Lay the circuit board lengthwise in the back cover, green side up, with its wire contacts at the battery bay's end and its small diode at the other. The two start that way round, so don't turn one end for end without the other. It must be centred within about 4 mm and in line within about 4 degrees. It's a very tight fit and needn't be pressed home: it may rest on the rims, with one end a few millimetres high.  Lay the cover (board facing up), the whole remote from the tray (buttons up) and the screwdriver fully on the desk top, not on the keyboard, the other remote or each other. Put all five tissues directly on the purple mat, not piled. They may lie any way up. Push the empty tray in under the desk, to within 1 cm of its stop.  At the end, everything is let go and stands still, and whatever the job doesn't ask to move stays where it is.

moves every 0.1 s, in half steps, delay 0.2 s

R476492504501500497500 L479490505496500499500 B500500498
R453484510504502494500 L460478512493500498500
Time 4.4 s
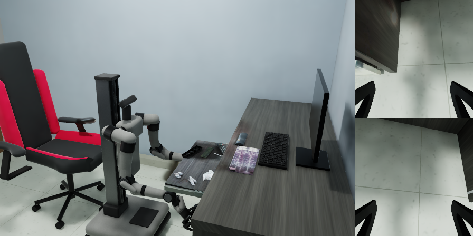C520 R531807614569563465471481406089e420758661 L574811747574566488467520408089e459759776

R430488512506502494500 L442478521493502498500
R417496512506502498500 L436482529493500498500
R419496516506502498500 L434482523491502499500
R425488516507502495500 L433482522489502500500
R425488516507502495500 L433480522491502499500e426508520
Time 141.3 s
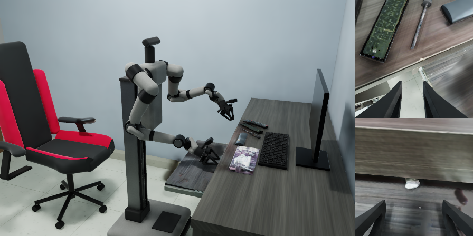C520 R558714641589540476475499403067e434671671 L590684730549573452430500428025e492657787

hold
hold
hold
hold
hold
R518506496499500498478
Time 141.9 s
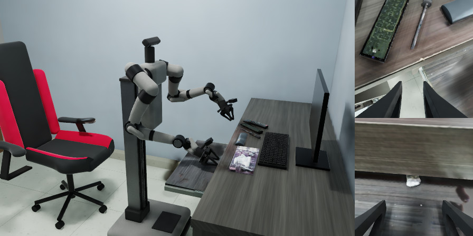C520 R557714641589540477475500403067e435671672 L590684730549573452430500428025e492657787

R537514491499500498478
R545516490500500500488
R546502487
R541500489e543500507
R531504491e536500510
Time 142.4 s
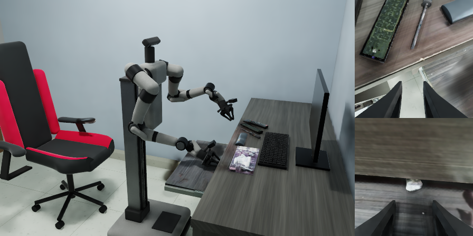C520 R563717640589540477475500403043e440671672 L590684730549573452430500428025e492657787

R520500497
R518498498
R518502496
R519502493
R519500493
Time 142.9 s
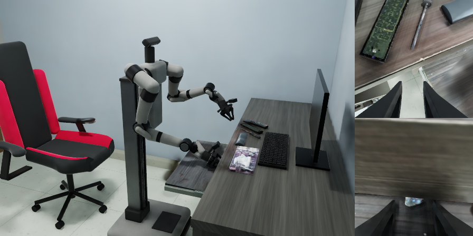C520 R568719639589540477475500403043e447671673 L590684730549573452430500428025e492657787

R513498495
R510500498
R506504500
R506504498
R506498498e507498508
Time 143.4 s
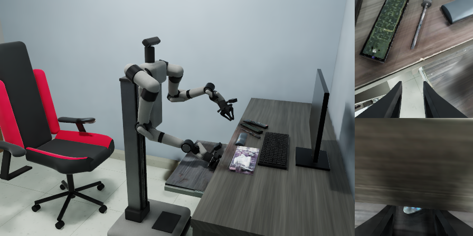C520 R570720638589539476474500403043e449671672 L590684730549573452430500428025e492657787

R506496498e505498509
R503496501
R501500502
hold
R501502502500500500465
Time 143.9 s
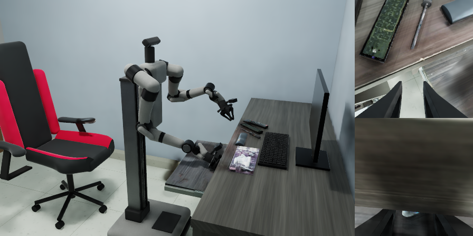C520 R571720638589539476475499403043e450671673 L590684730549573452430500428025e492657787

R501500502500500500465
R501498502500500500479
R501498502500500500490
R501500502500500500490
R500500500500500500490
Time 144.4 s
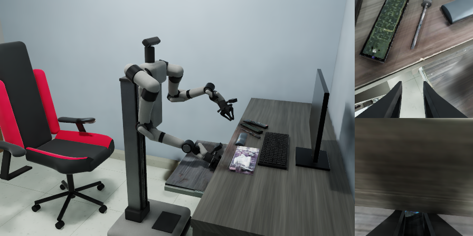C520 R571720638589539476475499403019e450671673 L590684730549573452430500428025e492657787

R478492510501498504490
R456484520500496506490
R441480530501492508490
R432484536502490512490
R439482531504490511490
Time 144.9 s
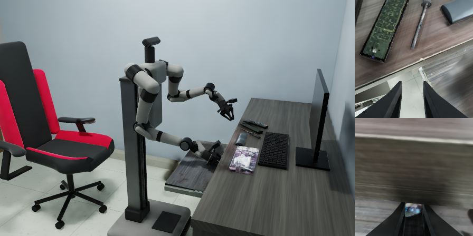C520 R566717639589540477475499403019e445671674 L590684730549573452430500428025e492657787

R467446525503492509490
R490410519503492508490
R505382513501492504490
R507386508501492504490
R506410511501492504490
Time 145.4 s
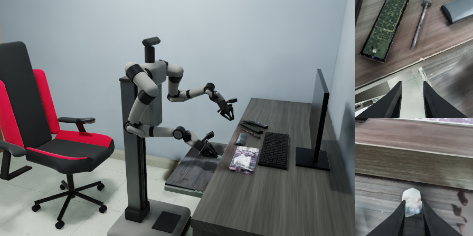C520 R557704645586549483482499402019e433671674 L590684730549573452430500428025e492657787

R506424511501494502490
R503460509
R505484507e505498483
R501500504e501498487
hold
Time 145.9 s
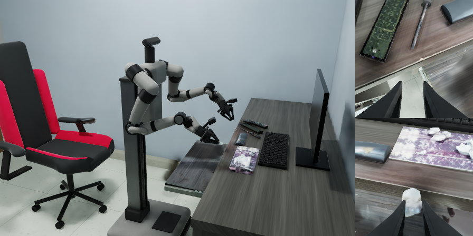C520 R557685646585550487485499401019e436671669 L590684730549573452430500428025e492657787

hold
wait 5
R517498489501506502490
R534496477501512504490
R551490466503516503490
R562484460503518501490
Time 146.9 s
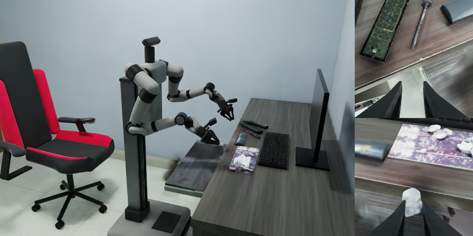C520 R559687645584552485483498401019e438670668 L590684730549573452430500428025e492657787

R548488467503514501490
R546486464501516502490
R552492455501520504490
R551490460501518504490
R546486464501516502490e572484527
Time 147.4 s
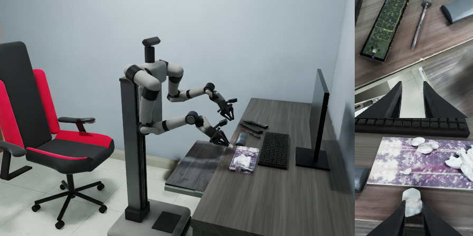C520 R571686637580555476471500404019e454670670 L590684730549573452430500428025e492657787

R539496468501514504490e562482530
R535502479503512503490
R530498483503508501490
R519494482500506500490
R510500486
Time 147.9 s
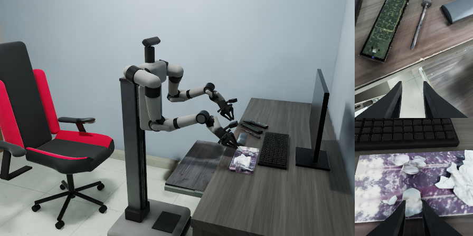C520 R582686630574559467460500409019e470667674 L590684730549573452430500428025e492657787

R505508492499504498490e511494524
R502514493e510496526
R504514499
R502520499
R500520496501502502490
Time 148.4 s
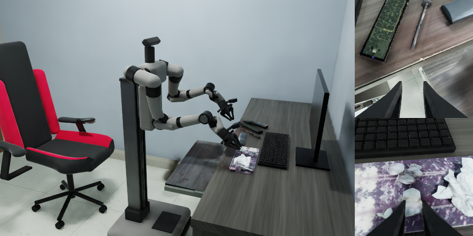C520 R584687627574558464457499410019e474665677 L590684730549573452430500428025e492657787

R499512498
R499502496
R499498496e503498514
R499498496e503498514
hold
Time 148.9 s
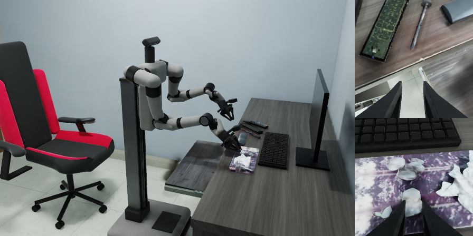C520 R585690627572559464456498410019e474665677 L590684730549573452430500428025e492657787

R497504499
R497502497
hold
R500500500500500500516
R500498500500502500516
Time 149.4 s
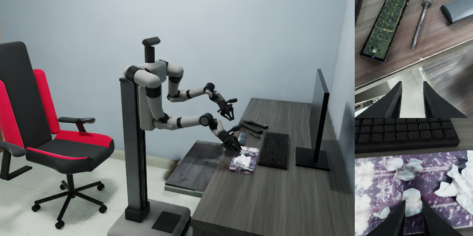C520 R585690627573559464456499410019e475665678 L590684730549573452430500428025e492657787

R500498500500502500513
hold
hold
hold
hold
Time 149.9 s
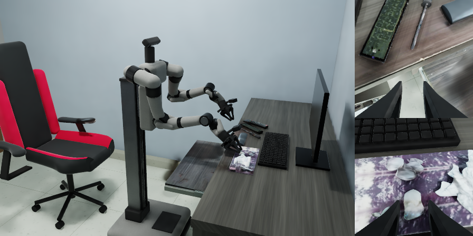C520 R585690627573559464456500410033e475665679 L590684730549573452430500428025e492657787

R485476506 L483512489498502501475
R471456513 L464524477496506500475
R481464513e482506498 L472518483497506499488e474504505
R473478497501496502500 L466522476497508497500
R459476487501492504500 L460526472495510493500
R456458480501492502500 L445538467495512498500
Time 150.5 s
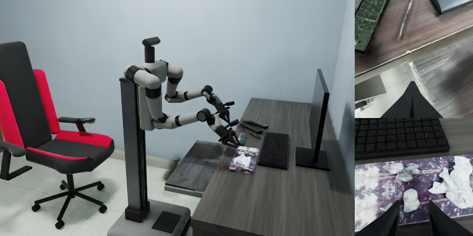C520 R580684628572559464455500410033e471666678 L585687727548572449428499431000e486658788

R459480464501490504500 L442540470497512499500
R464498449501488504500 L448528468496512495500
R462500437500488506500 L445526467496512495500e468488523
R480492463501490504500 L461522480499506496500e482486521
R482488462499490503500 L456514480497508497500
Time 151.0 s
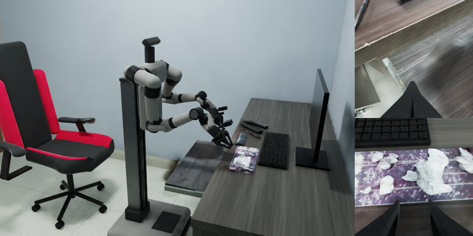C520 R570681618573561469461500408033e465668670 L573695719544568442421498438000e478659790

R475494456501486504500 L447512473494512496500
R462494433500488504500 L433516467495512498500
R477494460501490502500 L453516481497508499500
R480492463501490502500 L455504482497508497500
R475492454501488504500 L445502478497510497500
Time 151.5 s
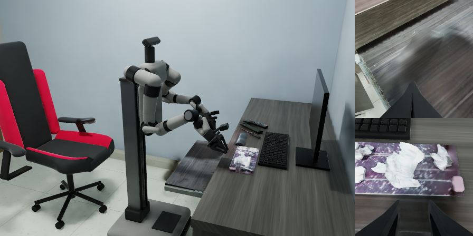C520 R562680605573564475469498405033e459667658 L560700714541565436417498444000e473655795

R464490432498488505500 L430508477499514498500
R481494460501490502500 L452504486499510498500e558430543
R479498461501490504500 L457498488499508496500
R475496454503488503500 L449498483495508493500
R463494433499488504500 L434504482494510496500
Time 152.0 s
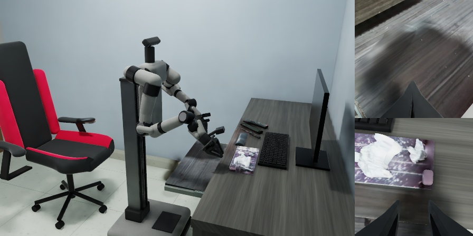C520 R555680594573566482477499403033e453665648 L547701709537562431413498451000e483640807

R479492459499490503500 L458498490496506495500
R474496465499490504500 L461504491495504493500
R467498457501486504500 L455510489492502490500
R452500439500486506500 L431522485488500496500
R470502464501490504500 L450518491491498499500
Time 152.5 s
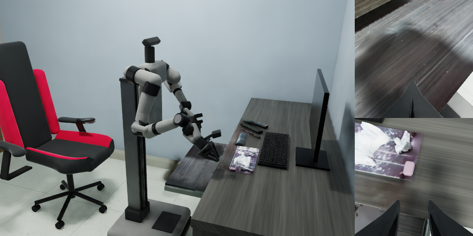C520 R547679580572568489487498401033e447660639 L533702705536556426410501457000e486635809

R466508472503490503500 L463526497490494495500e474516493
R456510467504486505500 L461534499483490489500e463526486
R438514448501486508500 L447546500481488490500
R466506472502490506500 L468526501490490495500
R476506486503492503500 L475528496491492499500
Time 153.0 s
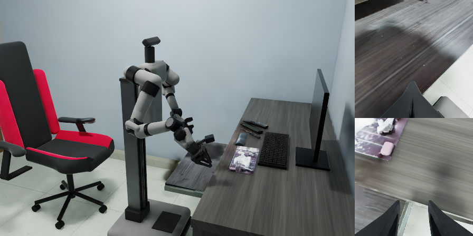C520 R537681570571570496496499400033e442656633 L521709703542546422412501453000e477640808

R477504489503490503500 L489532498489494493500
R470506483501494504500 L483542500492494495500e471530474
R478504487501494504500 L480532499493494498500e481522477
R488502496503494501500 L492514495495496498500
R493500498 L508512497
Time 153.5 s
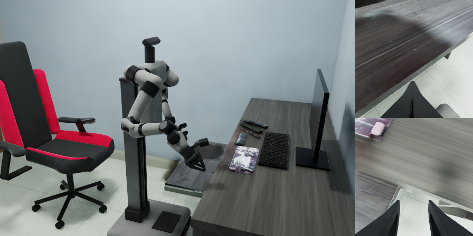C520 R530682565569573501503499400033e438653629 L514719704547539421415499448000e467647803

L511512496
L509512497
L509508495
L509510495
L509510495
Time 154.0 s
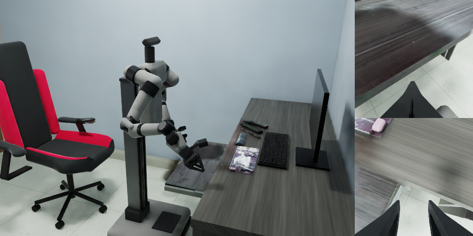C520 R529682564568573502504499400033e437652629 L515723703549538422416499446000e465650799

L509508495
L508502497
L508498497
L506496498
L506496498
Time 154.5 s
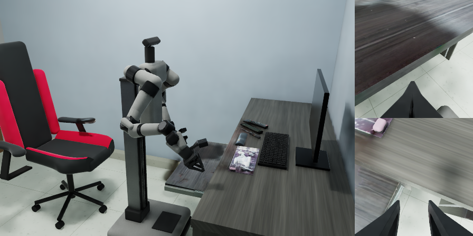C520 R529682565568573503504500400033e437652629 L515726703549538422416498446000e464652798

L504496499
L504496499
L504496499
hold
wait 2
L506498498
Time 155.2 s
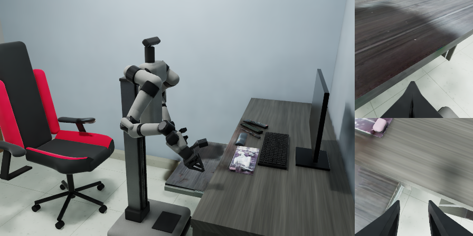C520 R529682565568573503504500400033e437652629 L516726702549537421415499447000e465652797

L509500497
L516500496500498500500
L514502497
L513500495
L514502497501496502500
L514504497
L518504496
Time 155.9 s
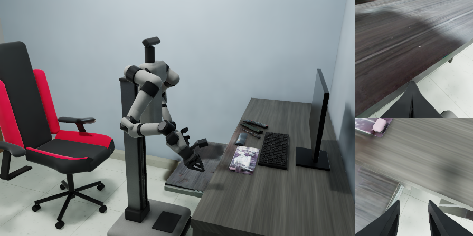C520 R529682565568573503504500400033e437652629 L519725701550535421415500447000e465653796

L522502496
L526500495
L530500493500496500500
L531500493
L533500492501494502500
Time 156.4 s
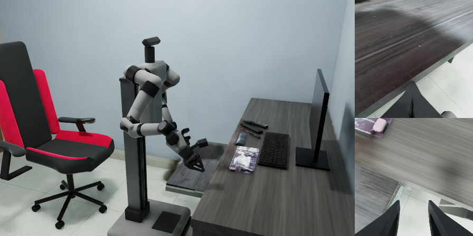C520 R529682565568573503504500400034e437652629 L521725700550536421416499446000e465654795

L536500493503494501500
L540498492502494499500
L540498492500494500500e498514482
L545498490500494500500e496516478
L547498489500492500500
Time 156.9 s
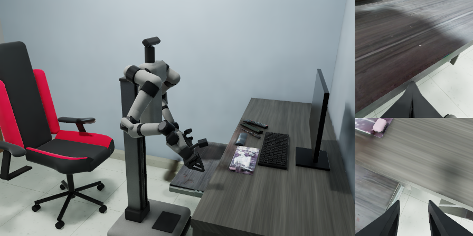C520 R529682565568573503505500400034e437652629 L526726698552536422417499444000e466656792

L551498488502492499500
L557498486503492501500
L558498485501492502500
L558496485500492500500
L558496485502492499500
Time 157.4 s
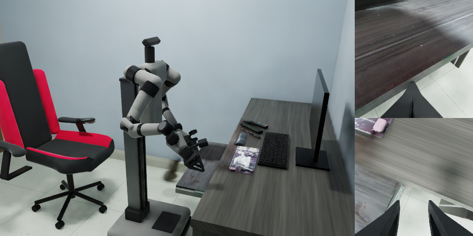C520 R529682565568573503505500400034e437652629 L534726695555536424419499441000e466659788

L558496485502494499500e507518466
L558496485500494500500e507518466
L558496485500492500500
L557496486502492499500
L558496485502492499500
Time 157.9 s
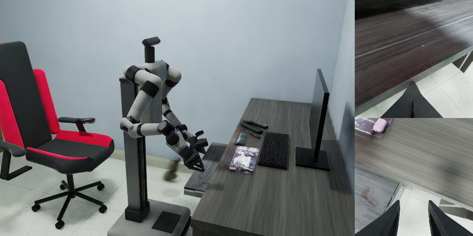C520 R529682565568573503505500400034e437652629 L545726691558536426422499438000e469663782

L557496486500492500500
L558496485500494500500
L557496486502494499500
L557496486503494501500
L557496486503492501500
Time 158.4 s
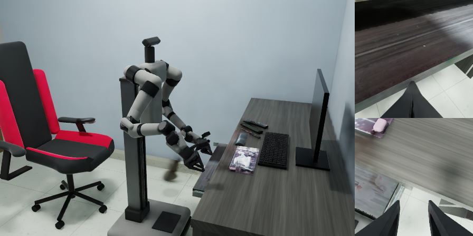C520 R529682565568573503505500400034e437652629 L555726687561535429424499435000e473666775

L557496486500492500500
L557494486500492500500
L555494486502494499500
L555494488502494499500
L557494488502494499500
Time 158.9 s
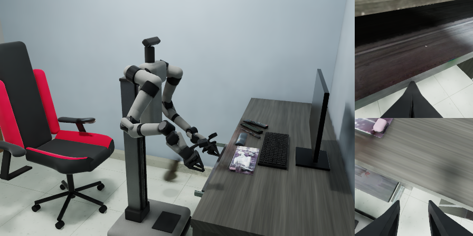C520 R529682565568573503505500400034e437652629 L566726683564536432427498431000e479668768

L551494488502494499500
L547494489502494499500
L540494492
L536494493500496500500
L528494496
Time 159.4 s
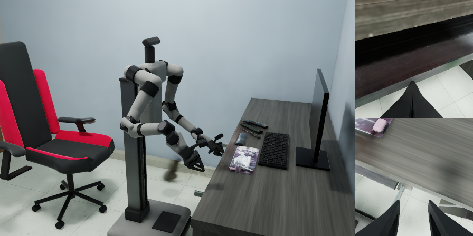C520 R529682565568573503505500400034e437652629 L576726679566536434430499429000e485669761

L523494498
L500500500500500500500 B500500500
hold
L498506501
hold
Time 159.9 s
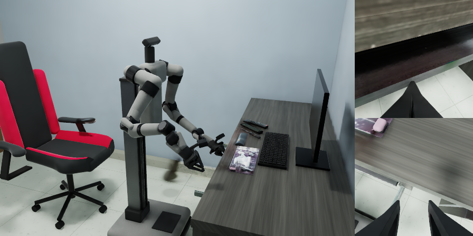C520 R529682565568573503504500400034e437652629 L577726679566535434430499429000e485669760

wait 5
L483494511500500500540
L467490525500500500540
L455494534501500502540
L451506535502498506531
L459504528501498504518
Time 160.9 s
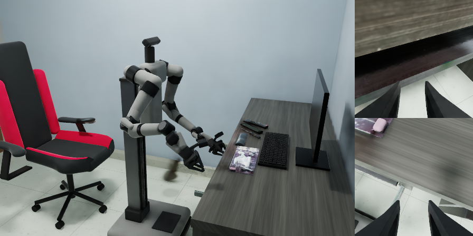C520 R529682565568573503504500400034e437652629 L574723681566533433429500430035e483668763

L470498522501498502507
L480500514
L483500512
L483498511
L483500512
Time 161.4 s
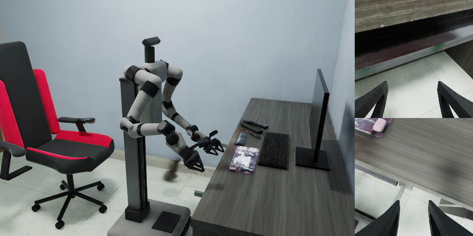C520 R529682565568573503504500400034e437652629 L567723686566534433429500429059e477668770

L483502512
L485500512e479500506
L485498512e476500504
L489502510
L493502505
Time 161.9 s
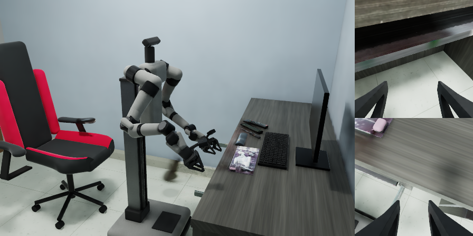C520 R529682565568573503504500400034e437652629 L563722688566534434429499429059e474667773

L498500505
L499500504
L499502504
L499504504
L499502504
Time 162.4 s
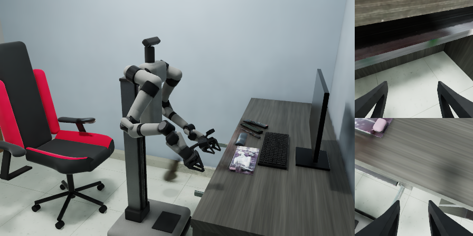C520 R529682565568573503504500400034e437652629 L562722689567534434430499429059e472667773

L499502503
hold
hold
hold
hold
hold
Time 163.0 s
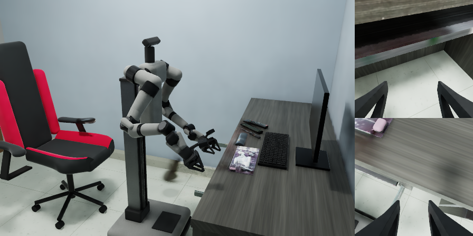C520 R529682565568573503504500400034e437652629 L562722689566535434430499429059e472667773

hold
hold
hold
hold
hold
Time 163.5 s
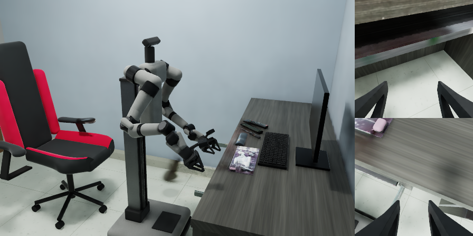C520 R529682565568573503504500400034e437652629 L562722689566535434430499429059e472667773

hold
hold
hold
hold
hold
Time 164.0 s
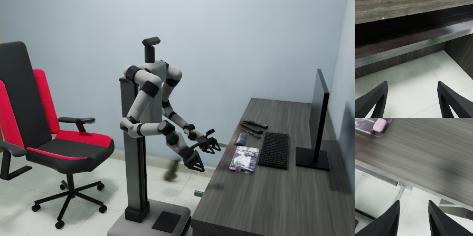C520 R529682565568573503504500400034e437652629 L562722689566535434430499429059e472667773

done
